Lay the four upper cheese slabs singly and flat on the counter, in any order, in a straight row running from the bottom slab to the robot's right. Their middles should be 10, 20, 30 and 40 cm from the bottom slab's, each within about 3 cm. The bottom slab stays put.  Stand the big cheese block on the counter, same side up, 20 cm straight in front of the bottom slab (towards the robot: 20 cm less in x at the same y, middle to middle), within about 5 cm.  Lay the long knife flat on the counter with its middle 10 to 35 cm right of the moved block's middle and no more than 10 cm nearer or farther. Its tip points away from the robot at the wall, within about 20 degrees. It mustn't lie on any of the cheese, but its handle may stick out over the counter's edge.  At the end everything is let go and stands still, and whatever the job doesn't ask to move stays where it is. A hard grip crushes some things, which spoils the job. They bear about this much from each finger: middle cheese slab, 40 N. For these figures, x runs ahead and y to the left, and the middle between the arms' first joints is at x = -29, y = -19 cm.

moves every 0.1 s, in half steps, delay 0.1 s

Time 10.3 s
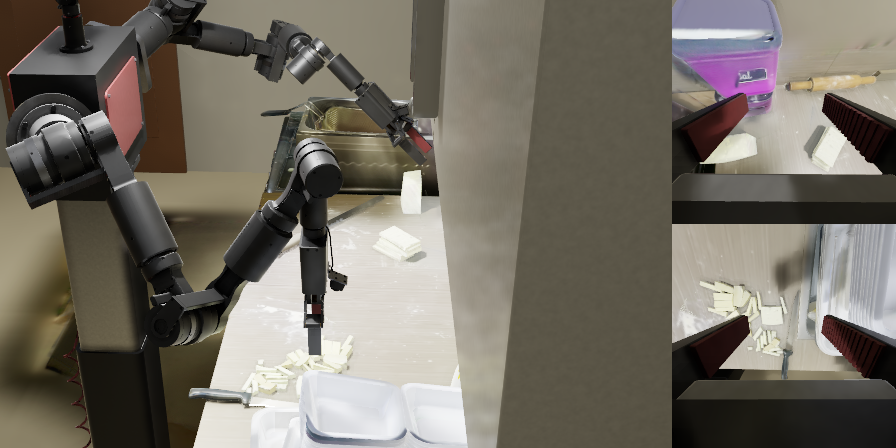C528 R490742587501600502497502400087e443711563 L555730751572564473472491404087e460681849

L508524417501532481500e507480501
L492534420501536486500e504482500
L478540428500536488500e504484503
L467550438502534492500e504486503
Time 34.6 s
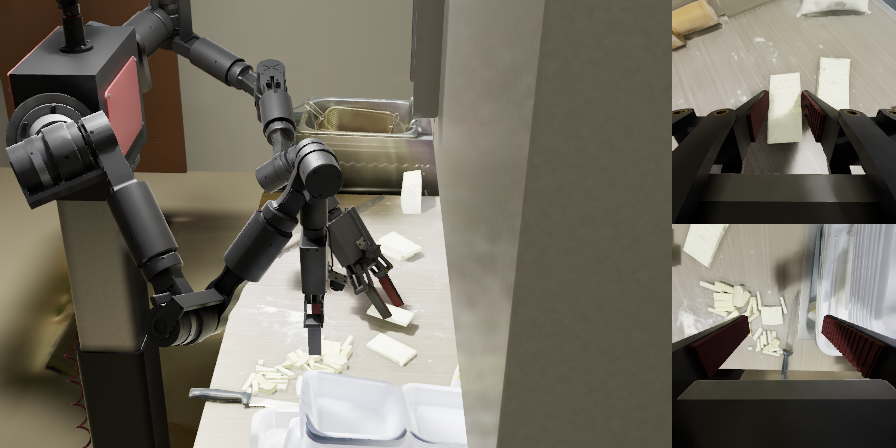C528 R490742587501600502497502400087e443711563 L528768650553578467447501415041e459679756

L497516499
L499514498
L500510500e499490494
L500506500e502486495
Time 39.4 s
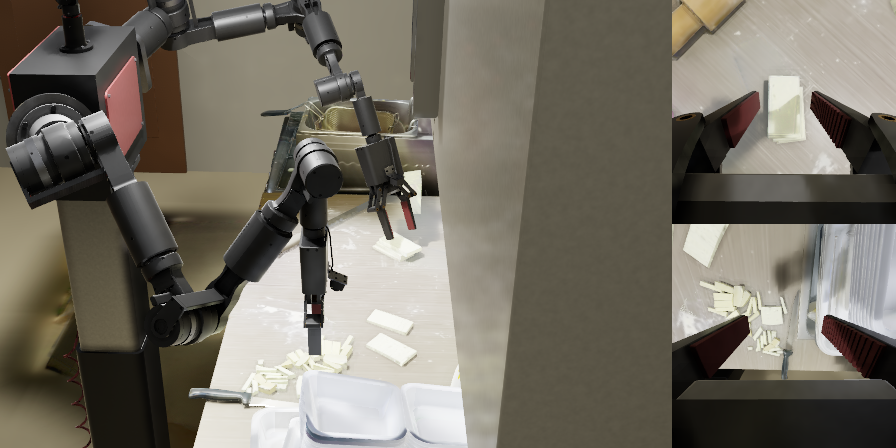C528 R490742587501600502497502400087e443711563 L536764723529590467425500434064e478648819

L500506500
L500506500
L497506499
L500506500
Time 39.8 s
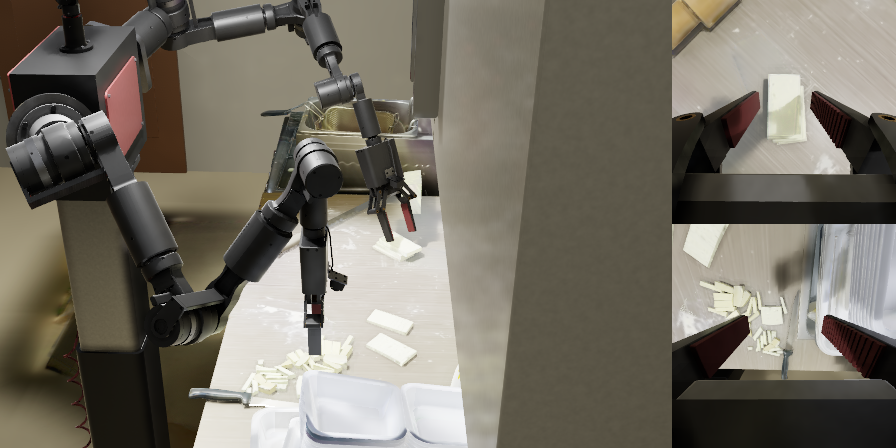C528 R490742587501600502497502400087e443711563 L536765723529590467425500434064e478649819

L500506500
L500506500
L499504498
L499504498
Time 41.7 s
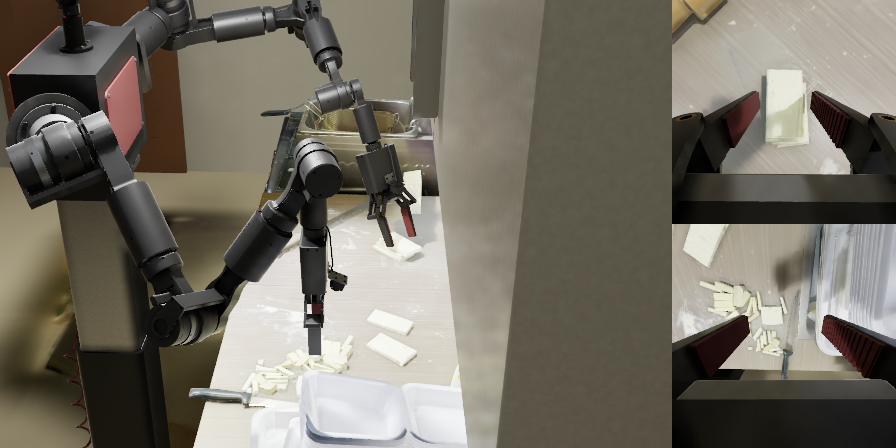C528 R490742587501600502497502400087e443711563 L536768723529590467425500434064e478651818

L499506498
L500504500500498500495
L500502500500498500495
L500500500500500500495
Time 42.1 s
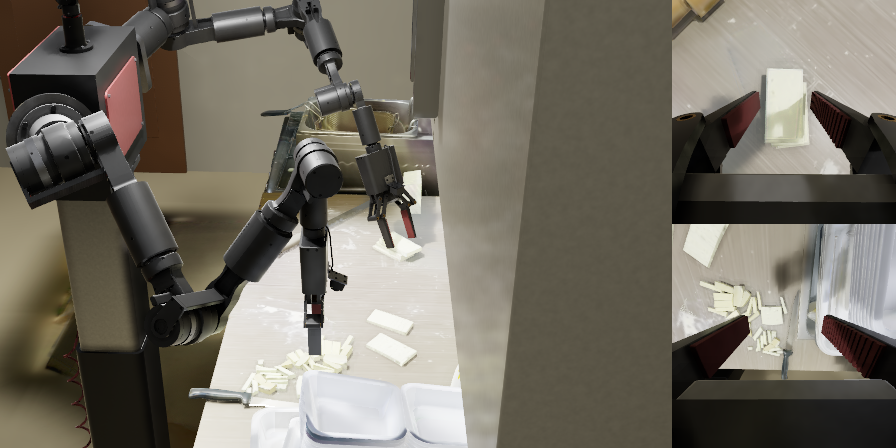C528 R490742587501600502497502400087e443711563 L536769723530590467425500433060e478651818

L500500500500500500493
L500500500500500500493
L500500500500500500493
L500500500500500500493
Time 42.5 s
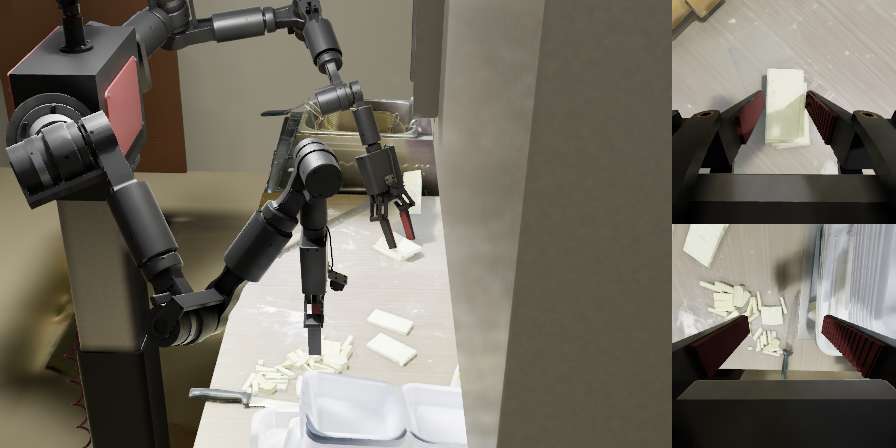C528 R490742587501600502497502400087e443711563 L536769723530590467425500433051e478651818

L500500500500500500493
L500500500500500500493
L500500500500500500493
L500500500500500500495
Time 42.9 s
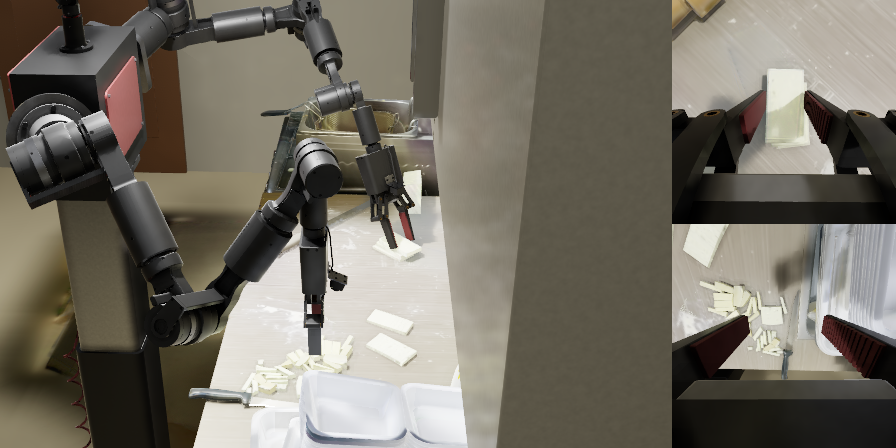C528 R490742587501600502497502400087e443711563 L536769723530590467425500433048e478651818

L500500500500500500495
L500496500500500500506
L498492501
L500484500
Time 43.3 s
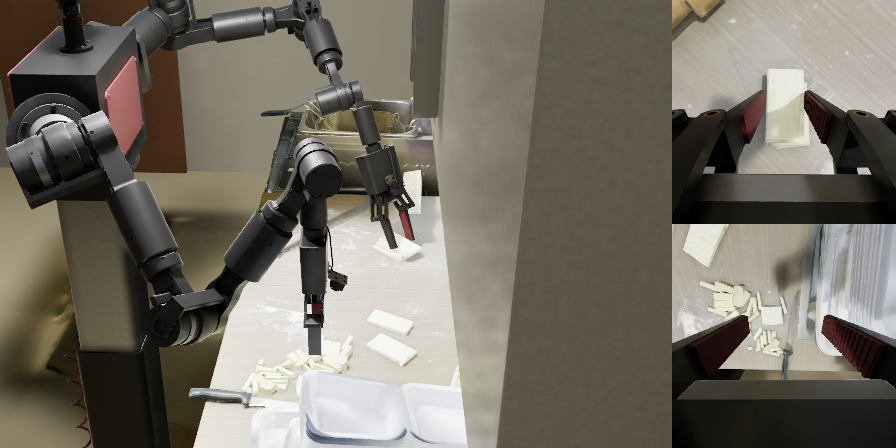C528 R490742587501600502497502400087e443711563 L536769723529590467425500434048e478651818

L500480500
L502478499
L501476497
L500484500
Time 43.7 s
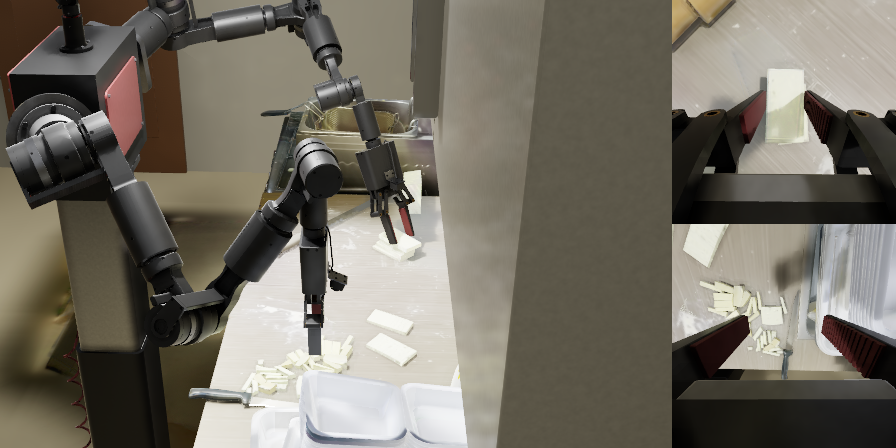C528 R490742587501600502497502400087e443711563 L536765723529590468425501433048e478649818

L500494500
hold
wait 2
L504498491e502502492
L516496468501498497500e506512469
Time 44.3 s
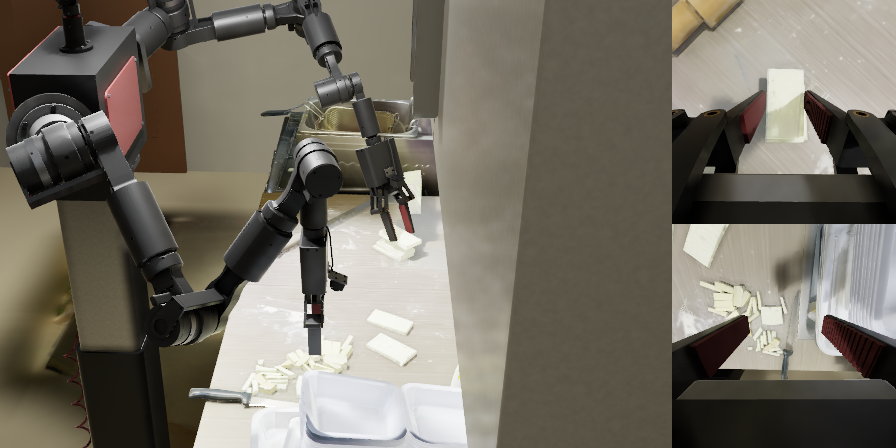C528 R490742587501600502497502400087e443711563 L536764723529590468425501434048e478649816

L527492434502492495500e509524438
L530488403502488492500e508536408
L525488381501484493500e503546388
L512492367497480495500e492554376
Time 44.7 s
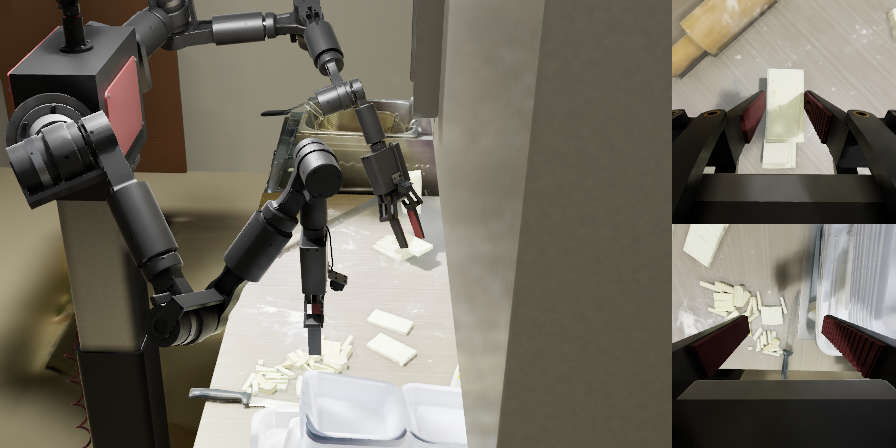C528 R490742587501600502497502400087e443711563 L543761706537589472432504426048e478655801

L493498366496476497500e481560368
L473506375498474501500e468562369
L455518392497472504500e455562376
L444526412497472506500e451556392
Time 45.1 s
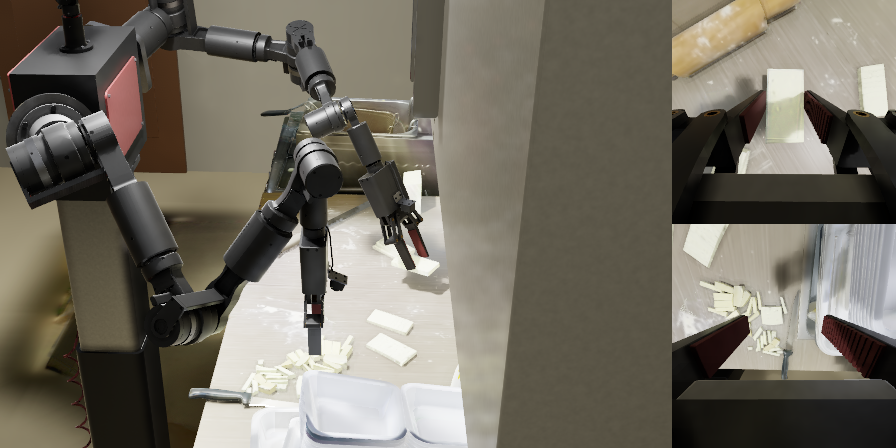C528 R490742587501600502497502400087e443711563 L540761682542588478449503414048e473666777

L440532435499476507500e449546409
L445528455502482508500e456534431
L463520475501488506500e472520458
L482510489e489510485
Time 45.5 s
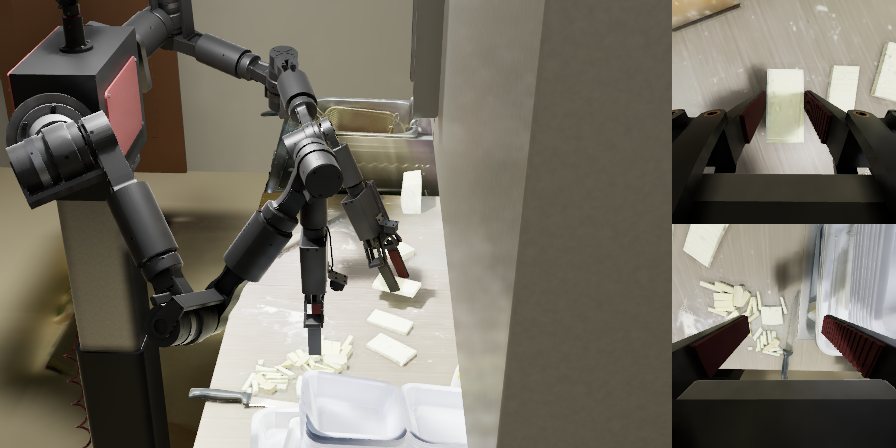C528 R490742587501600502497502400087e443711563 L530766672541590484461501408048e466673763

L496502497
hold
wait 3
L500506500
L502512499
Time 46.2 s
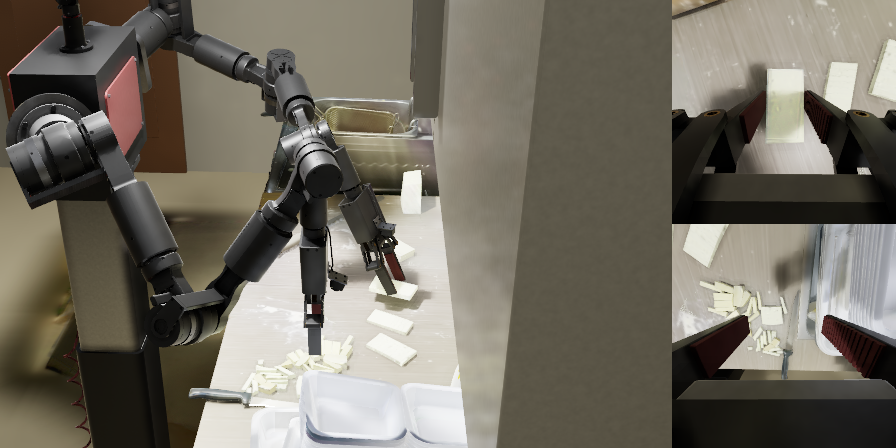C528 R490742587501600502497502400087e443711563 L530767673541590484462501407048e465675761

L502514499
L500516500
L500516500
L500516500
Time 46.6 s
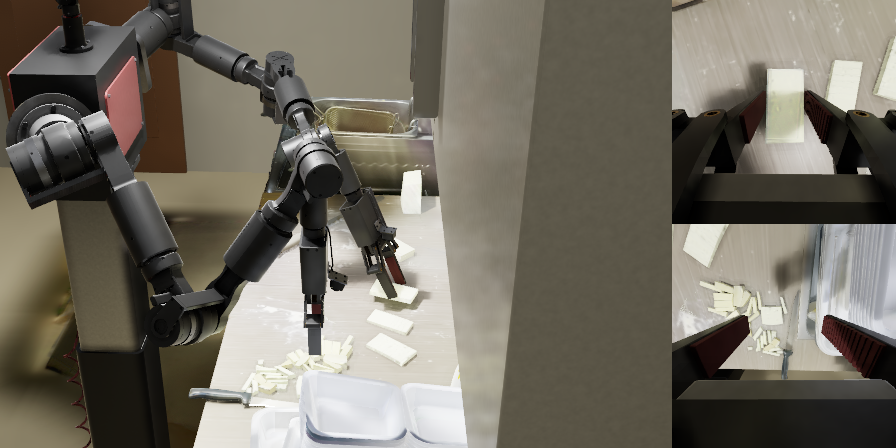C528 R490742587501600502497502400087e443711563 L531770672541590484463500407048e464676761

L500510500
L498506501
L500506500
L500504500500500500515
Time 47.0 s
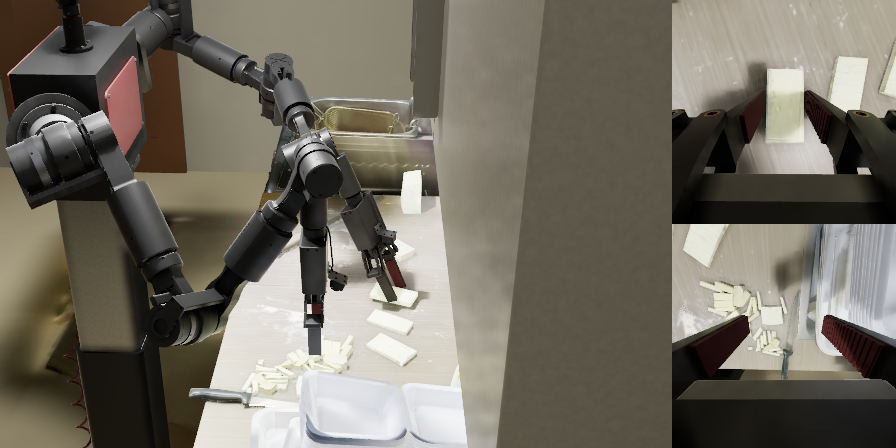C528 R490742587501600502497502400087e443711563 L531771672541590484463500407048e463676760

L500502500500500500515e503490501
L500502500500500500513e505490502
hold
hold
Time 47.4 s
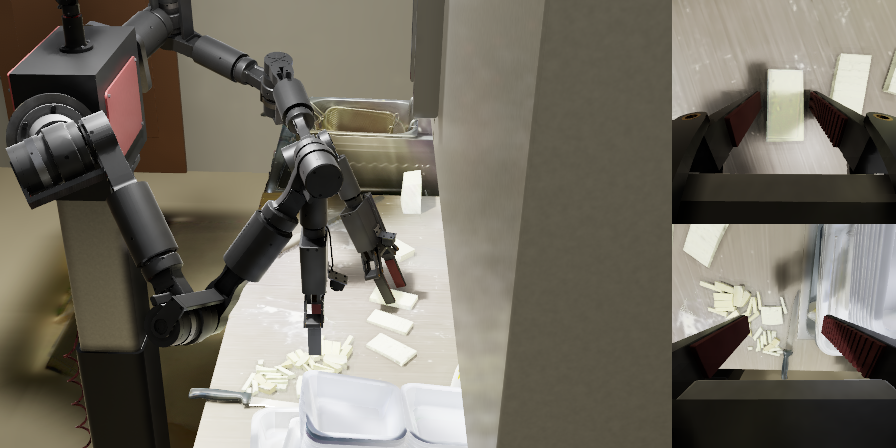C528 R490742587501600502497502400087e443711563 L530772672541590484463501407061e464676760

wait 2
L500494500
L500486500
L500482500
L500480500
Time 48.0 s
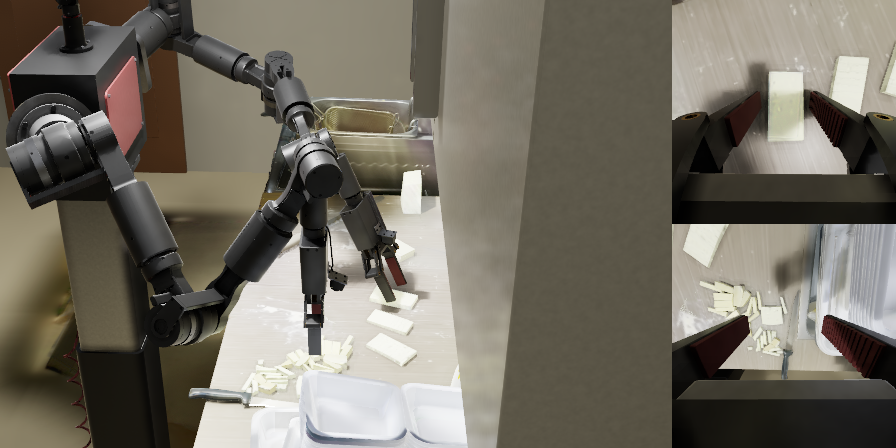C528 R490742587501600502497502400087e443711563 L531770673541590484462501407061e464675760

L500480500
L502480499
L500488500
L500496500
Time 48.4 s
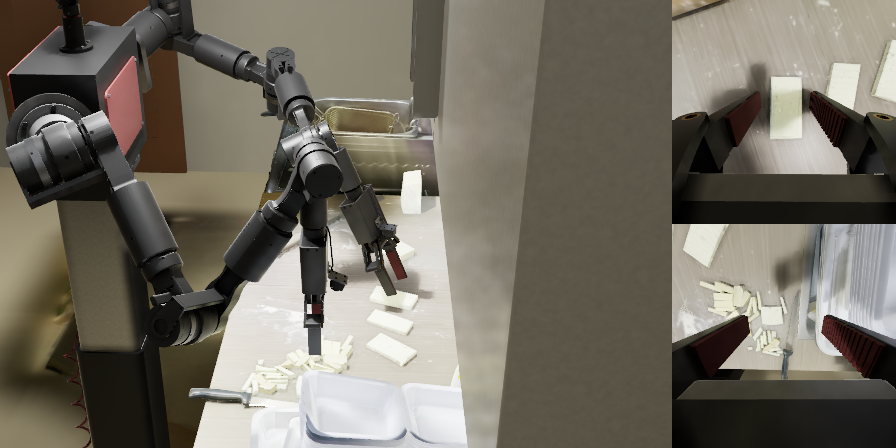C528 R490742587501600502497502400087e443711563 L531767673541590484462501407061e465673761

hold
hold
L505498504500504500500e505498509
L517494522502510499500e519488530
L529492548503516501500e537478557
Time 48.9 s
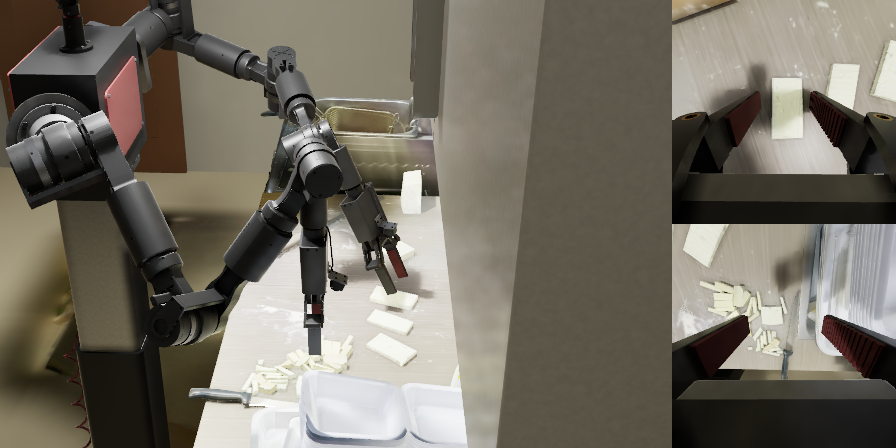C528 R490742587501600502497502400087e443711563 L532766674540590483459501409061e467671765

L539490577505524502500e548466585
L541488601505528502500e550458609
L535490623505528504500e546452626
L519496636506528506500e537450635
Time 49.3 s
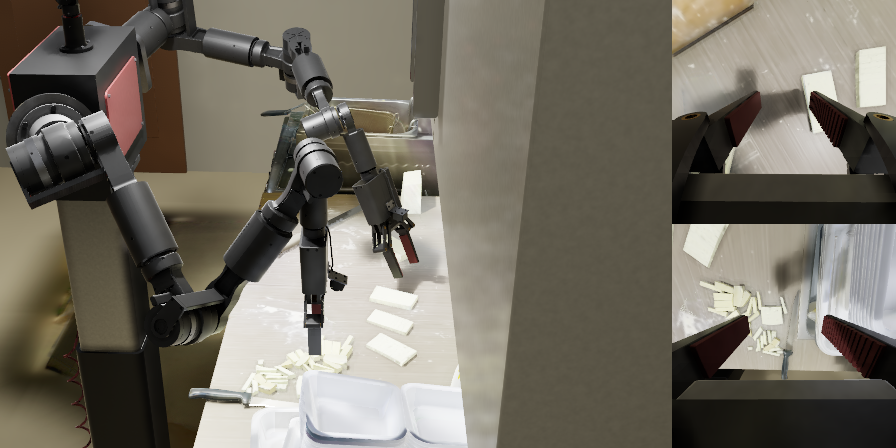C528 R490742587501600502497502400087e443711563 L538764692534591479441504420061e475664784

L504500642504524507500e524450636
L489502635502522508500e511454629
L480502619502518508500e501460612
L479500592501512506500e495470585
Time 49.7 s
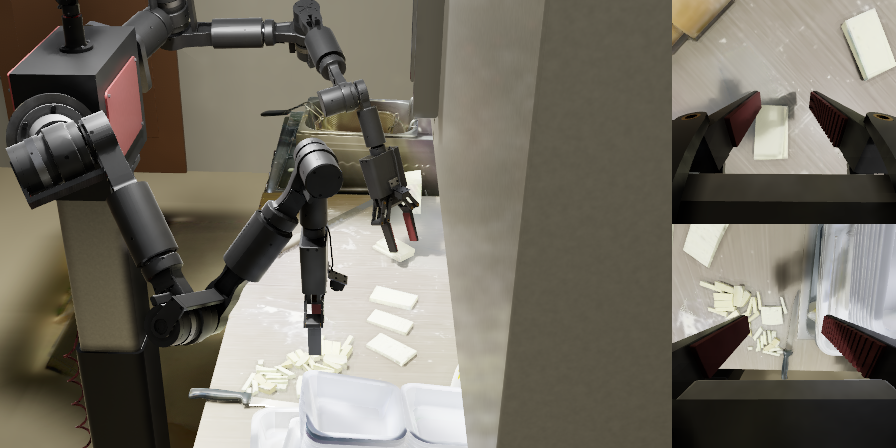C528 R490742587501600502497502400087e443711563 L535765718525594476427502432061e479656807

L486500556499506503500e494480554
L495500524e497492523
L498500505
hold
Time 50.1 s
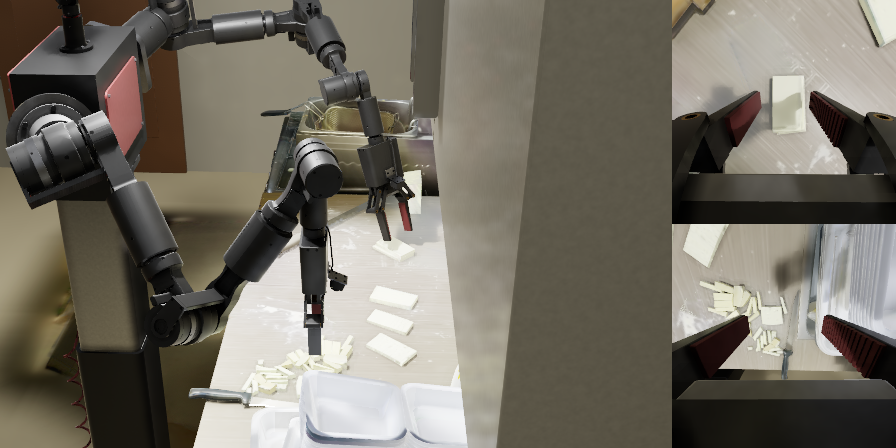C528 R490742587501600502497502400087e443711563 L533765725524594475425501434061e478653816

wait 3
L500504500
L500508500
L500510500
L500510500
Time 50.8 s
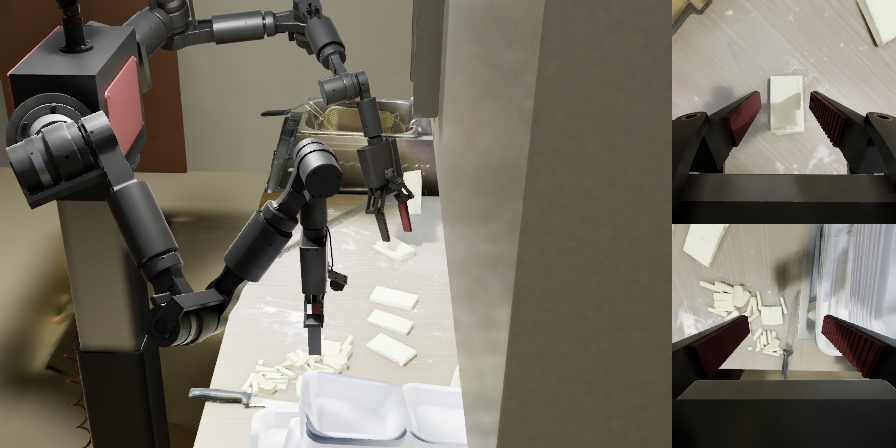C528 R490742587501600502497502400087e443711563 L533766724523594474425501434061e478653815

L501510502
L500508500
L498506501
L498506501
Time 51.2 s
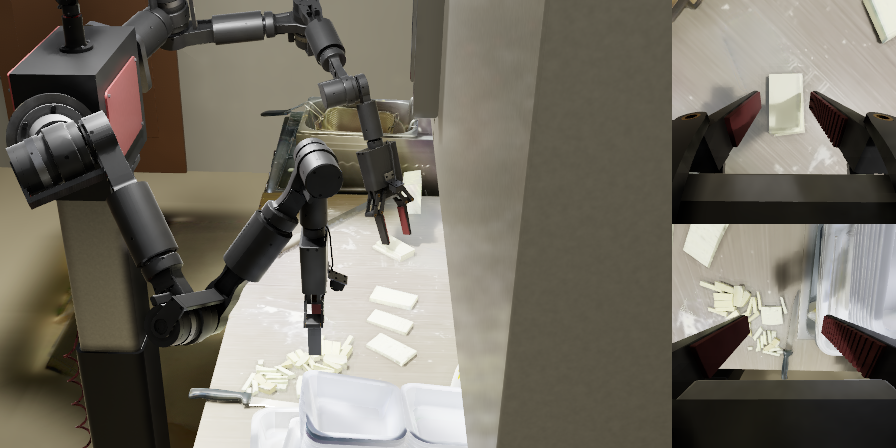C528 R490742587501600502497502400087e443711563 L533767724523594474425501434061e478654815

L500506500
L500506500
L500506500
L500506500
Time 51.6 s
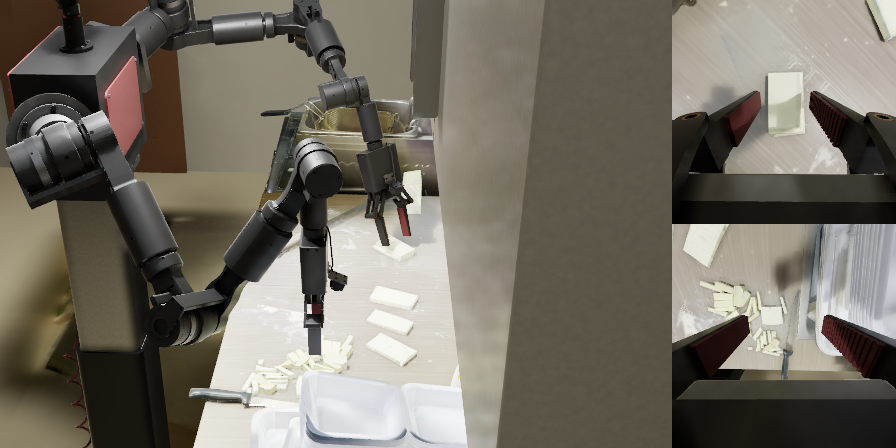C528 R490742587501600502497502400087e443711563 L533768724523594474425500434061e478654815

L500506500
L500506500
L500506500
L500506500
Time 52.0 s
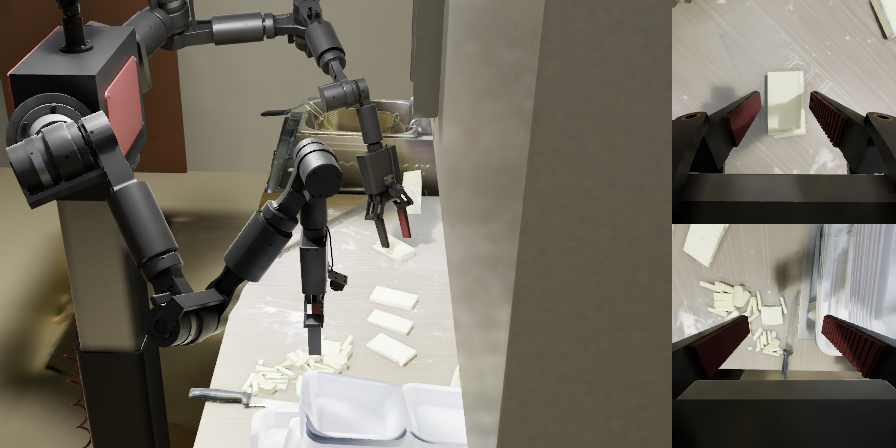C528 R490742587501600502497502400087e443711563 L533769724523594474425501434061e478655815

L500506500
L500504500
L500504500
hold
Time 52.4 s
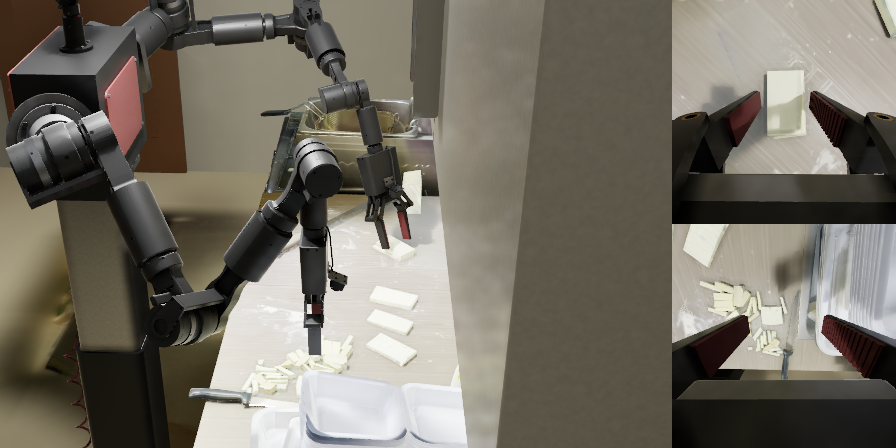C528 R490742587501600502497502400087e443711563 L533770724523594474425501434061e478655814

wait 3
L500502500
L501504502
L500506500
L500506500
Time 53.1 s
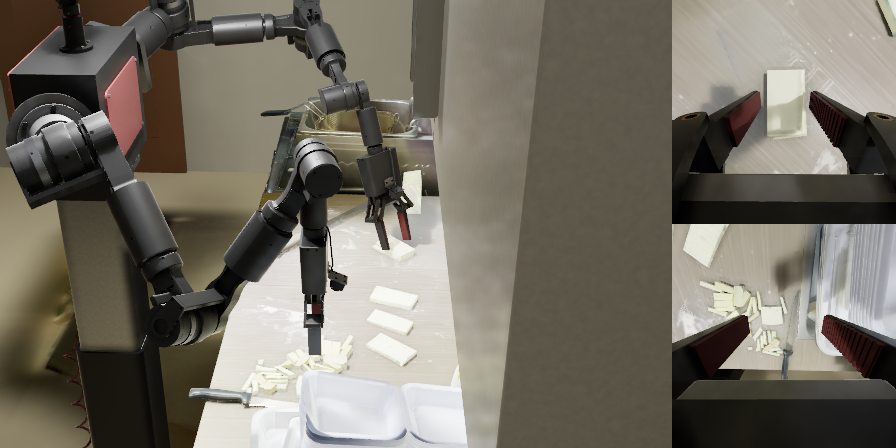C528 R490742587501600502497502400087e443711563 L533771724523594474425501434061e478656814

L500504500500500500495
L500502500500500500495
L498500501500500500495
L500500500500500500493
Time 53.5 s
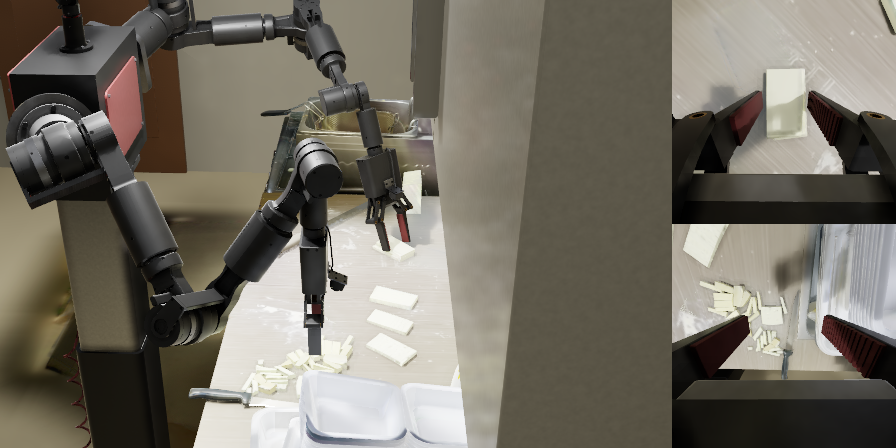C528 R490742587501600502497502400087e443711563 L533771724523594474425501434056e478656814

L500500500500500500493
L500500500500500500493
L500500500500500500493
L500500500500500500493
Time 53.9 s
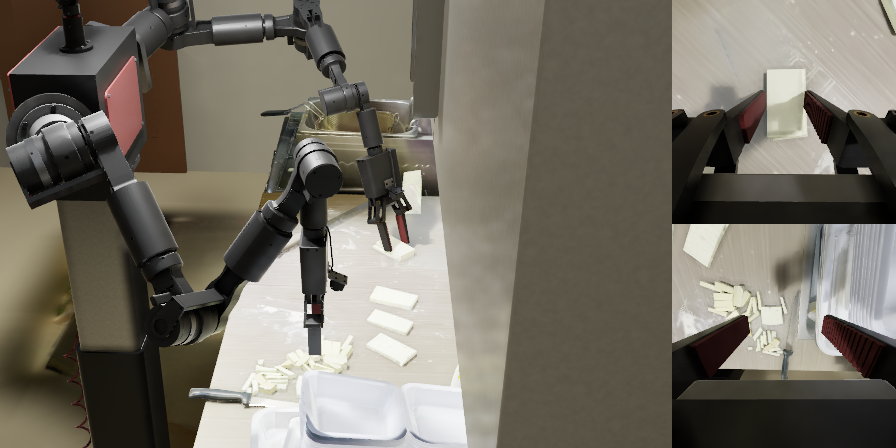C528 R490742587501600502497502400087e443711563 L533771724523594474425501434047e478656814

L500500500500500500493
L500500500500500500495
L500500500500500500495
L500496500500500500506
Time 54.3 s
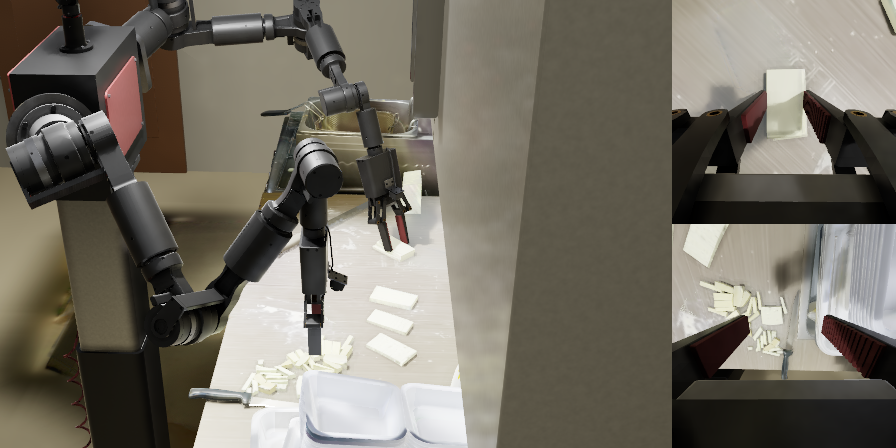C528 R490742587501600502497502400087e443711563 L533771724523594475425501434046e478656814

L500492500
L500484500
L500480500
L500478500
L502476499
L502486499
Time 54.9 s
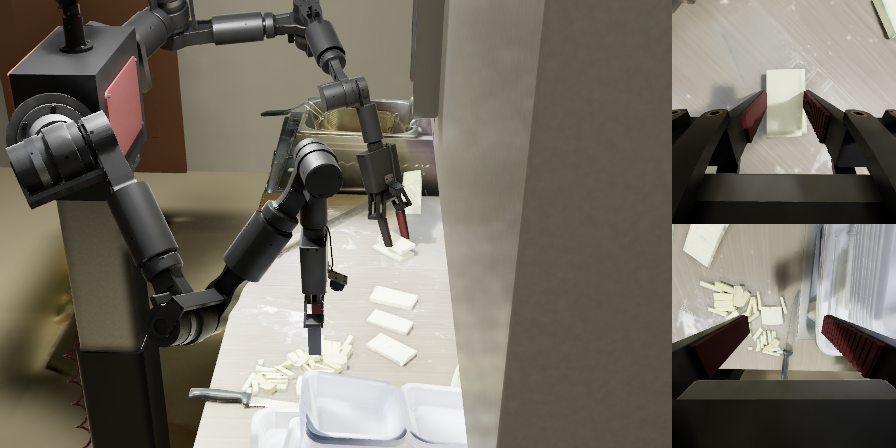C528 R490742587501600502497502400087e443711563 L533767725523594475425501434046e478654815

L502494499
hold
hold
L503498489500498500500e501506490
L507492459501492497500e504524466
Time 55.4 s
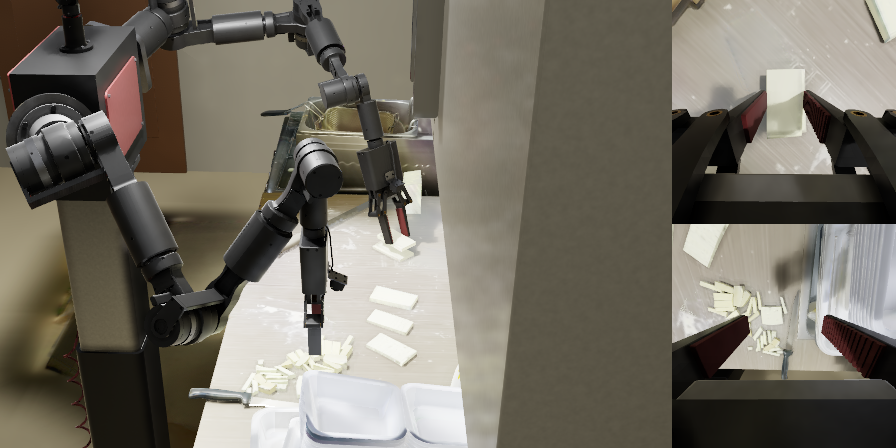C528 R490742587501600502497502400087e443711563 L533766725523594475425501434046e478656812

L510486423502484495500e503548436
L505486399500476496500e498570411
L496492395498468497500e487584399
L483506409498462501500e478590400
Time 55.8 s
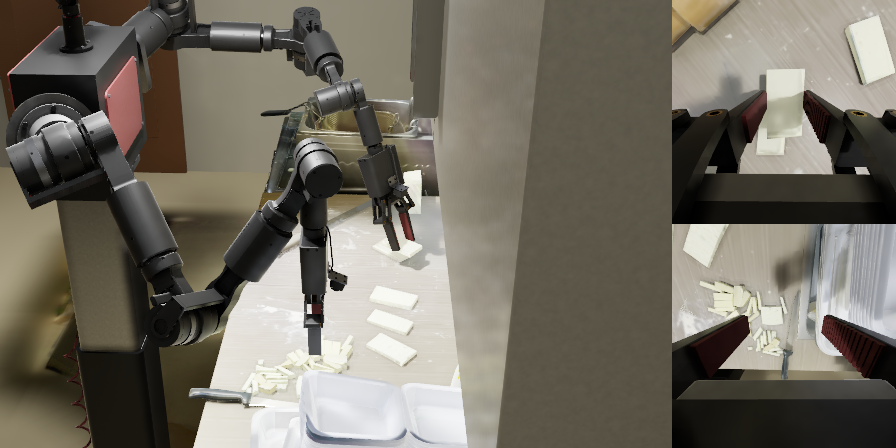C528 R490742587501600502497502400087e443711563 L536763708531593480440503420046e477666800

L471520432497460506500e470584409
L465528458498464508500e470570430
L472522479500476504500e477544455
L486512492501490502500e489520481
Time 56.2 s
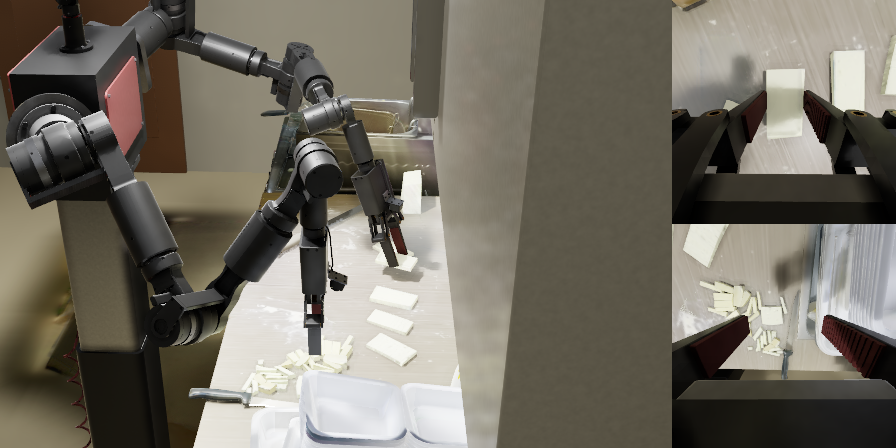C528 R490742587501600502497502400087e443711563 L531767698532594487461501408046e473678785

L494504497
hold
hold
hold
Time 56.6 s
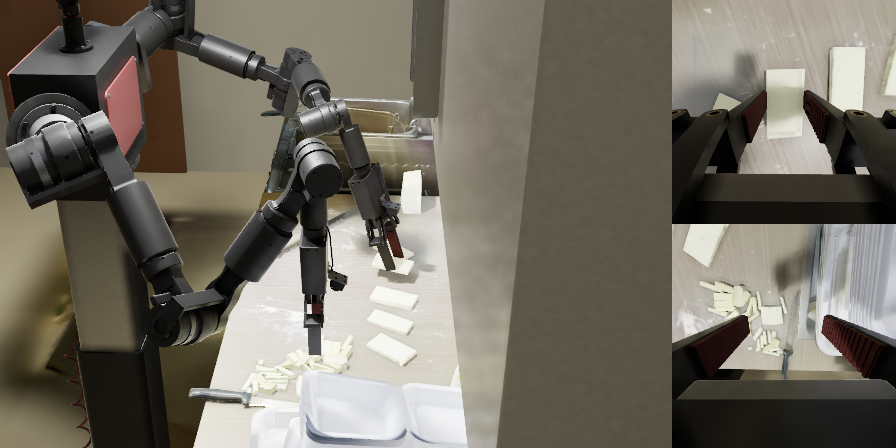C528 R490742587501600502497502400087e443711563 L531767698532594488462501407046e472681783

hold
L502506499
L502512499
L500516500
L499516498
L499516498
L499514498
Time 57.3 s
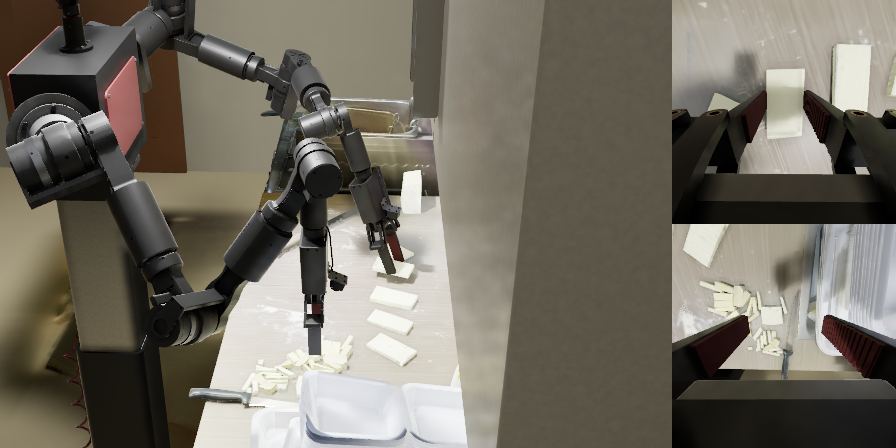C528 R490742587501600502497502400087e443711563 L531770698532594488463501407046e472682783

L498508501
L500506500
L500508500
L500506500500500500516
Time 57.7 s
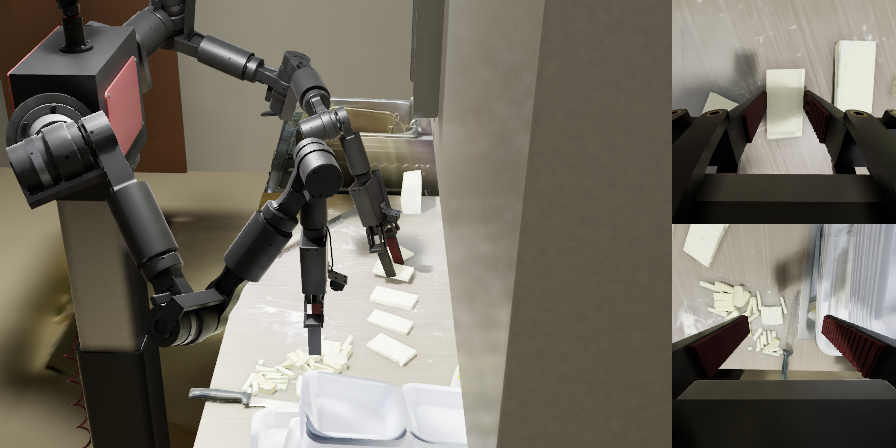C528 R490742587501600502497502400087e443711563 L531772698532594488463501407046e471682783

L498502501500500500516
L500500500500500500513
hold
hold
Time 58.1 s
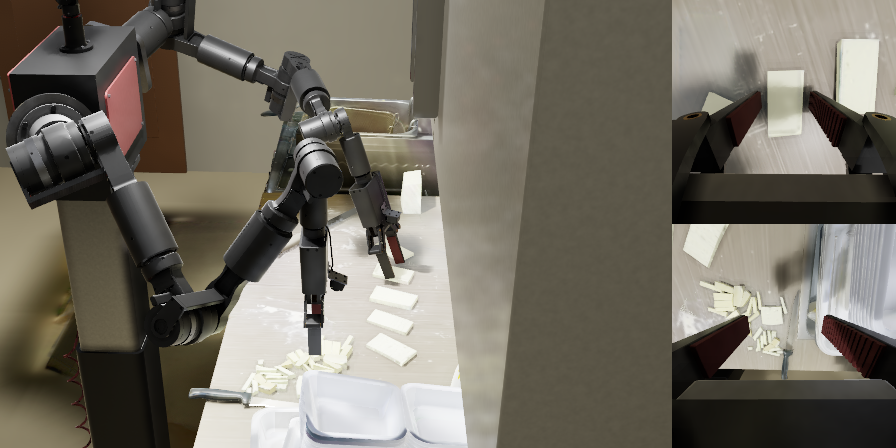C528 R490742587501600502497502400087e443711563 L531772698532594488463501407060e471682783

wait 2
L500494500
L500488500
L500484500
L500480500
L500480500
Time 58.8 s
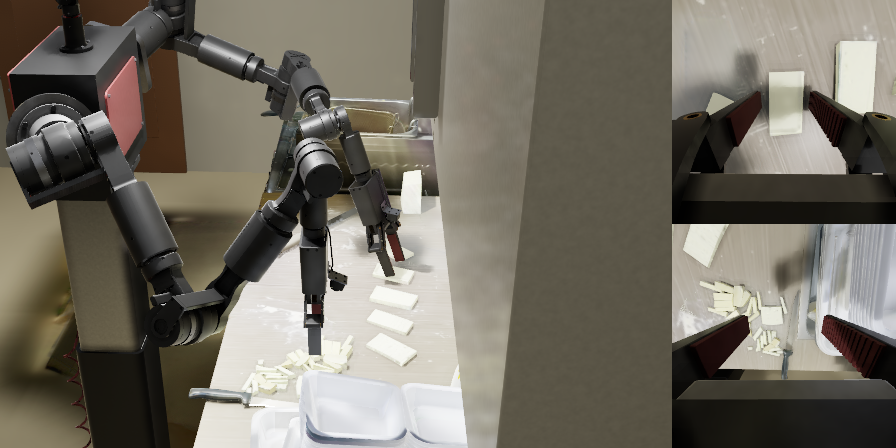C528 R490742587501600502497502400087e443711563 L531770698533594488462502407060e472682783

L500480500
L500488500
L502494499
hold
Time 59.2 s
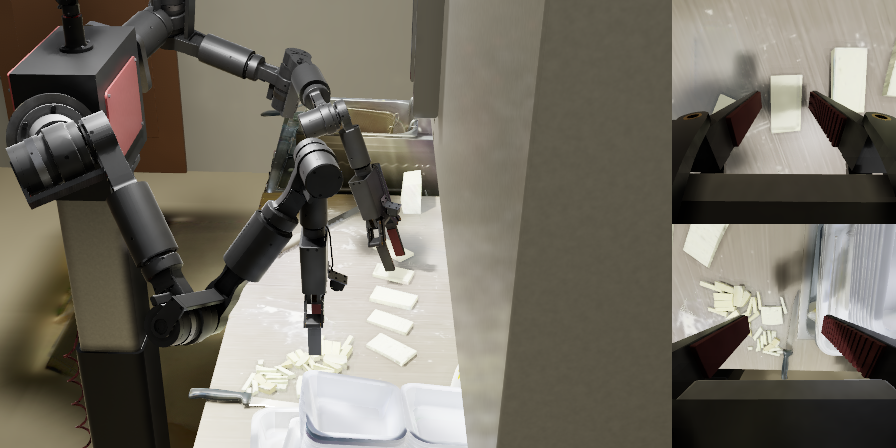C528 R490742587501600502497502400087e443711563 L531767698533594488462501407060e472680783

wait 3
L498500501e502500503
L494498501497496502500e502498508
L489496504496490505500e504494511
L482494508494484506500e506492515
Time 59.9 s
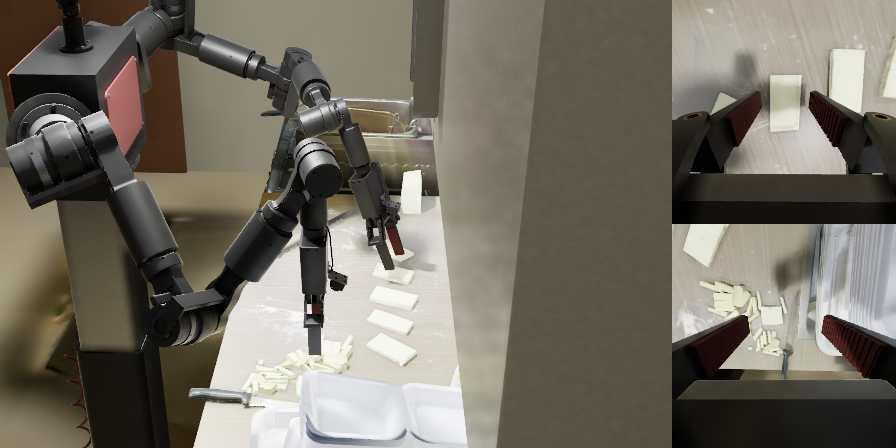C528 R490742587501600502497502400087e443711563 L530767698531594487466499406060e473680785

L475492509492480507500e507488521
L469492515492478509500e510486526
L464490518492474511500e510484531
L458490524492472511500e511482533
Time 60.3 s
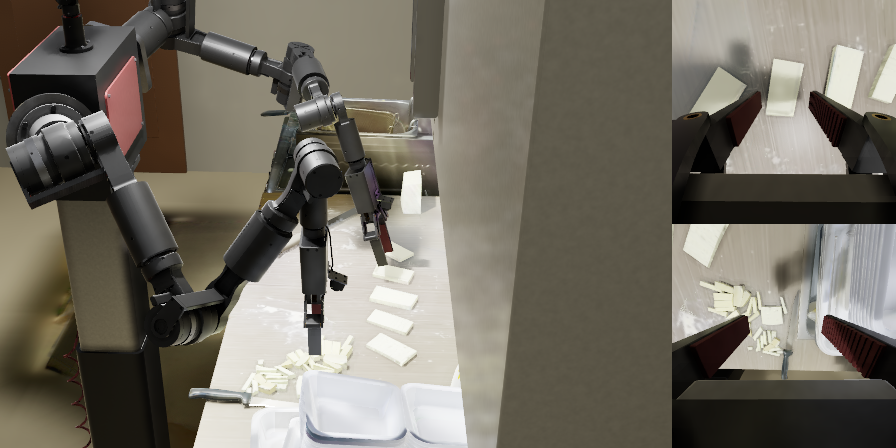C528 R490742587501600502497502400087e443711563 L523765700528595487484491402060e474677789

L451492527492470511500e512480537
L446496535493466513500e511480540
L443498541494466515500e509480541
L439498546495464516500e508478543
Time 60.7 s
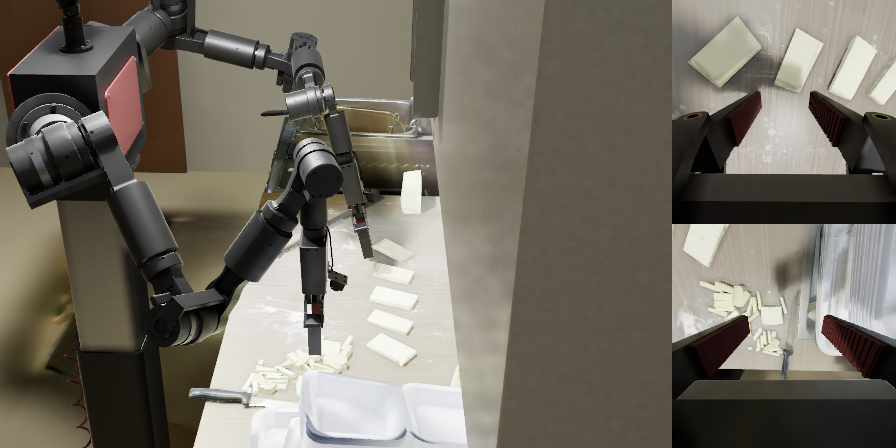C528 R490742587501600502497502400087e443711563 L512764706522597487510485402060e476673796

L434498551497462515500e508476543
L432500554500464516500e506476543
L432502559502464515500e505478541
L433500561503464514500e503478542
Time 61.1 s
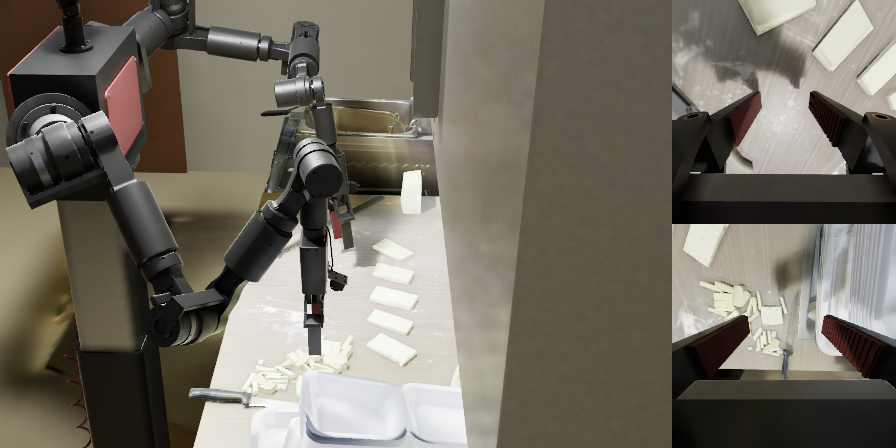C528 R490742587501600502497502400087e443711563 L498764717513599491540486409060e478669805

L434500562503466514500e502480540
L438502560505468513500e501480538
L441502558506472510500e500482532
L447500553505474509500e499484531
